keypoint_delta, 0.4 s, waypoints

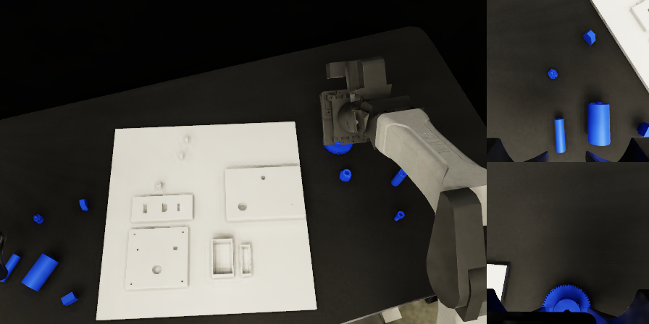R 197 752 424, -7 84 55, 99 0 12, 51. L -426 707 145, 21 90 39, 89 -1 -45, 44. Camera 777, 0 90 44, 100 0 0

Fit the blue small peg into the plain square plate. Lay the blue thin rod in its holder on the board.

R502430492520500502483499498 L497516506484507500489506488
